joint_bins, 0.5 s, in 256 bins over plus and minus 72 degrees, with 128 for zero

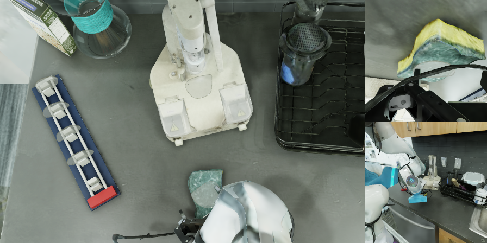R joints 57 -5 -57 -158 118 157 -150, 431 45 36, 54 40 -74, -58 81 2, 82. Camera 323 -10 888, 31 11 -95, 3 -99 -10

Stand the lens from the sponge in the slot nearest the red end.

127 128 129 128 128 128 128 233
